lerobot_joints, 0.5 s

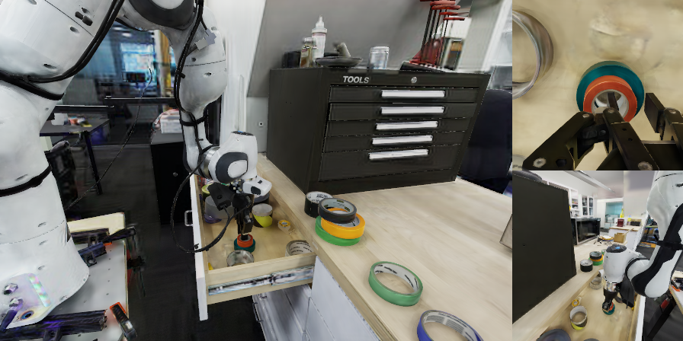R joints 6 35 3 -134 -14 169 28, 479 102 -111, 0 0 -100, 11 99 0, 29. Camera 180 -539 388, 44 82 -36, 88 -47 2
{"j1.pos": 6.2, "j2.pos": 35.0, "j3.pos": 3.4, "j4.pos": -133.6, "j5.pos": -13.6, "j6.pos": 169.3, "j7.pos": 28.3, "grip.pos": 35}

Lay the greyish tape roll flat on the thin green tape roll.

{"j1.pos": -0.2, "j2.pos": 23.0, "j3.pos": 5.4, "j4.pos": -144.3, "j5.pos": -12.9, "j6.pos": 168.0, "j7.pos": 24.8, "grip.pos": 41}
